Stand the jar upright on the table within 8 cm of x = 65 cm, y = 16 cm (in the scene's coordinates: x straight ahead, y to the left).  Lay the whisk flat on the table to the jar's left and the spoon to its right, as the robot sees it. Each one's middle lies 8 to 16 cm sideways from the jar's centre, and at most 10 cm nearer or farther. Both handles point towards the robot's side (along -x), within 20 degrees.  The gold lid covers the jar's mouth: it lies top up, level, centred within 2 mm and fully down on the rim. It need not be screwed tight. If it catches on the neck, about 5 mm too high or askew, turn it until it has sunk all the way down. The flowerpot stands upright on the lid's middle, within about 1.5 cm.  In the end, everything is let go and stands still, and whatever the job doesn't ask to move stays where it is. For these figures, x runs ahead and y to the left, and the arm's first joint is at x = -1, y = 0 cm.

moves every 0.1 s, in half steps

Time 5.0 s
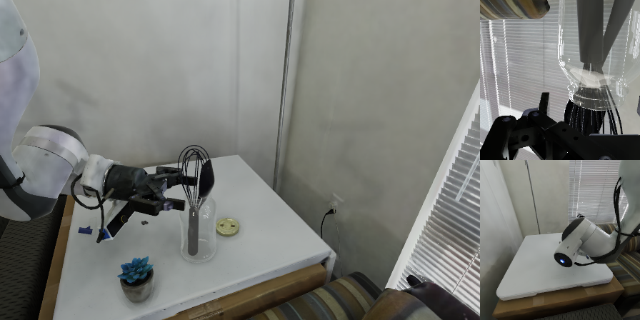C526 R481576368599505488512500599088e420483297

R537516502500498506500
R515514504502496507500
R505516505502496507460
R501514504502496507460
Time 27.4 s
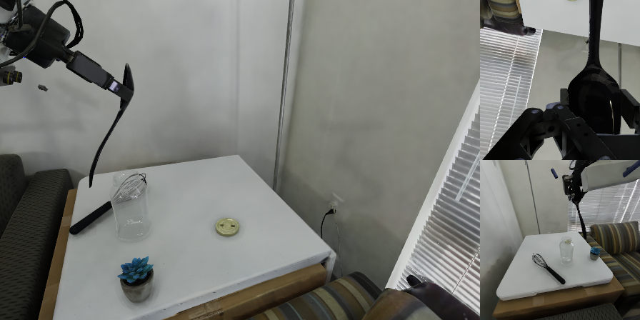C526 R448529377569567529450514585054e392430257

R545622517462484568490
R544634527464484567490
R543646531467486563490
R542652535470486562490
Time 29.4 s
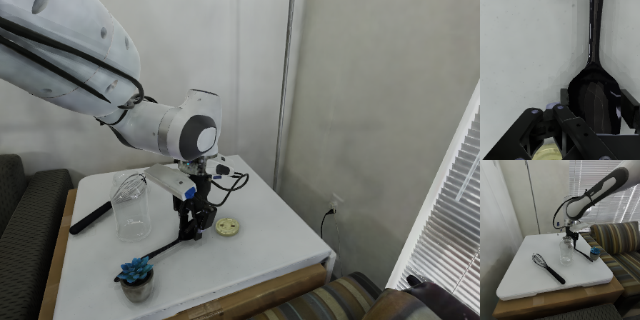C526 R472614380490599486425502566054e434496290

R487494509
R490498505
R496498501
hold
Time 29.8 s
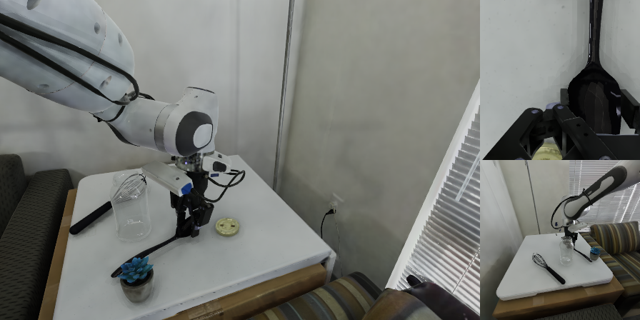C526 R470614381490598485425503566054e432497292

R504500495
R504500495
hold
hold
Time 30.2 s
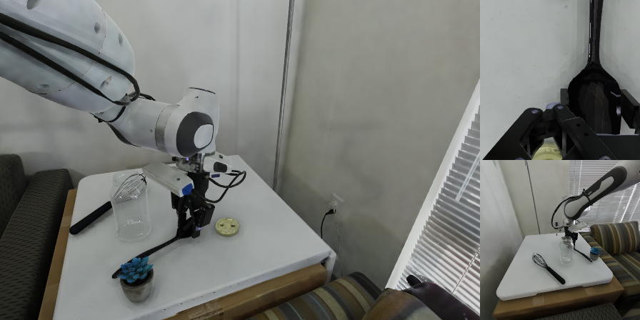C526 R471614381491598485425503567054e432497292

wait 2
R496502505506502502490
R497506510510502501490
R495508511511502499519
R493508509508502500519
R490506505506500500519
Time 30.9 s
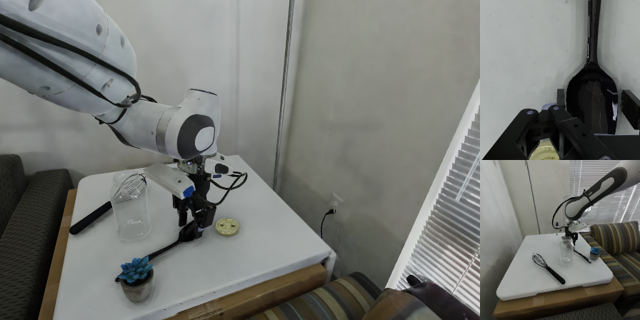C526 R472614381491599487426502567065e433497291

R490504505506500500512
R490480505506500500500
R490456505
R501420502507502498500
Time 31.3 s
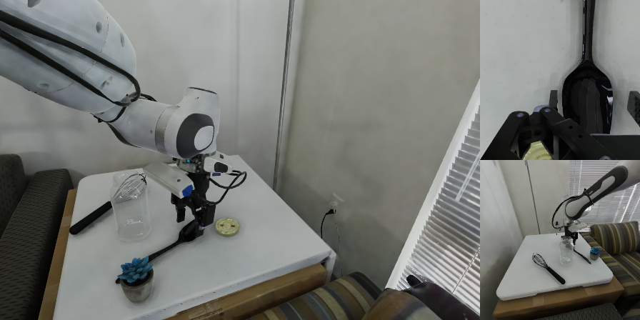C526 R472612382490599489426501567073e433495290

R514392502508502494500
R544392506520506483516
R568404509529508471516
R586454512533508466513
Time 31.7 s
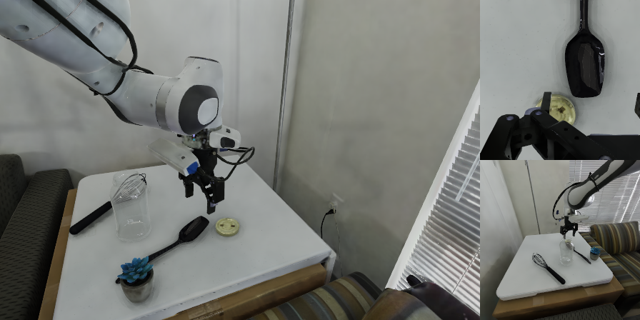C526 R480597387498600501429498570086e434485287

R598500507531506463500
R582536505523502471500
R563554506515500477500
R537558510508498486500e499542516
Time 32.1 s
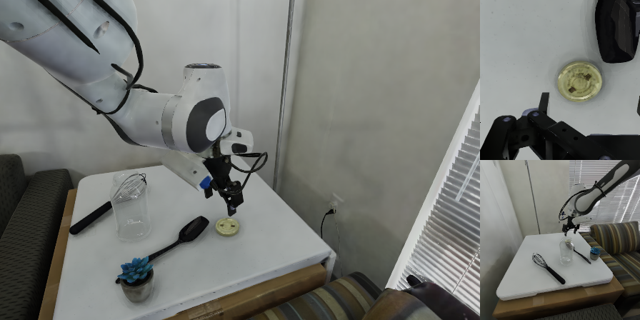C526 R492600387510599512431498572088e436484285

R523560515505498489500
R515542519503498490500
R510526522502498492500
R510512522502498494500
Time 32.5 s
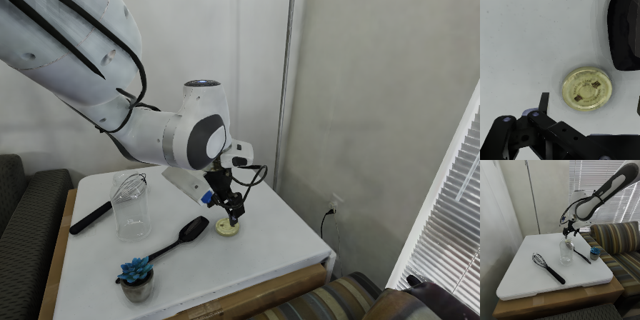C526 R493606387512598513431499572088e436487286

R511504520502498494500
R510504517502498494500
R507506512
R504508509
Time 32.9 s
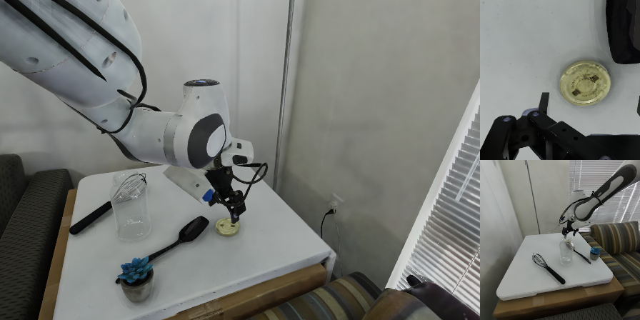C526 R493606389513598513431500572088e436489287

R503506505
R504502501
R504500499
R503498497
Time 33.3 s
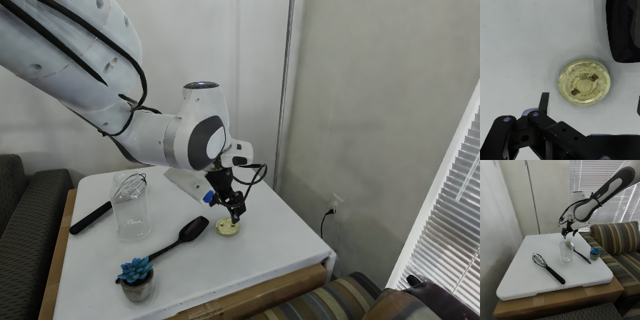C526 R494607390514598514431500572088e436490287

R501498496
hold
hold
hold
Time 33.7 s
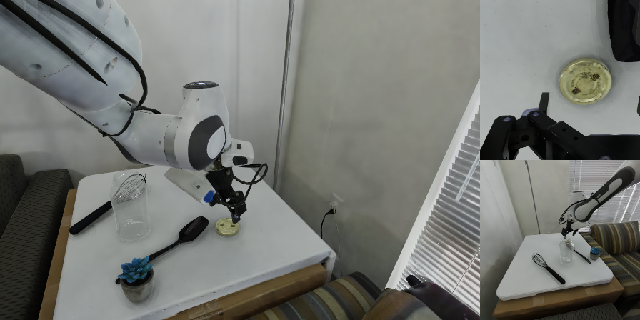C526 R494607390514598514430500572088e436491287

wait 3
R504526501
R511552505
R514570510
R518578516
R516558517
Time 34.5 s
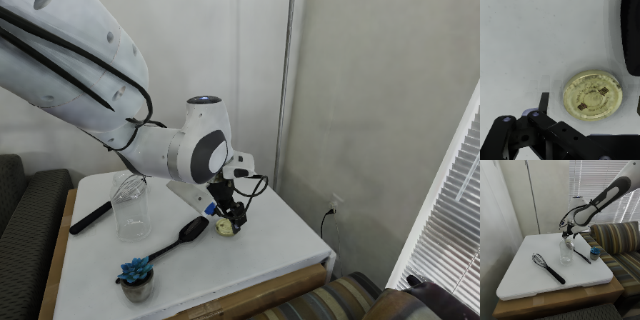C526 R495615389513598513431500573088e436496288

R513534520
R509514519
R510502517
R506500514501496498460
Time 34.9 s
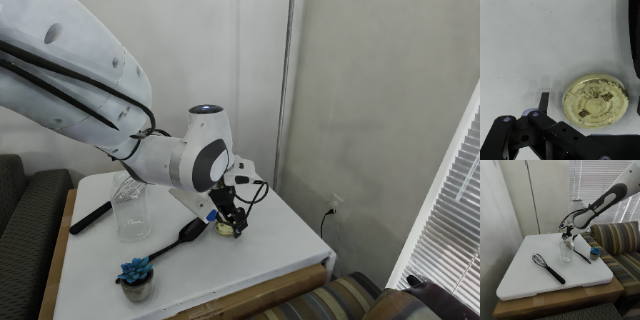C526 R496618390514598514431499573087e436501289

R505500510501496498460
R503504505498496499460
R501506502498498499460
R500478500498498499460
